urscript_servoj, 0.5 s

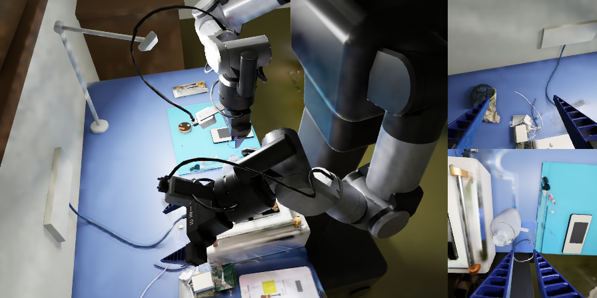R joints -60 -33 61 -127 -61 106 2, 223 -56 180, 7 0 -100, 7 -100 1, 32. L joints -7 9 7 -138 13 82 93, 438 231 268, 81 -9 -58, -14 -99 -3, 103. Camera 395 538 846, -15 -64 -75, -97 23 0
servoj([-1.0522, -0.5840, 1.0634, -2.2079, -1.0630, 1.8436, 0.0366]) # right
rq_move(175) # right
servoj([-0.1244, 0.1608, 0.1294, -2.4076, 0.2352, 1.4398, 1.6245]) # left
rq_move(0) # left

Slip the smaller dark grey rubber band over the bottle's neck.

servoj([-1.2161, -0.5863, 1.1524, -2.1440, -1.1861, 1.7310, 0.0634]) # right
rq_move(188) # right
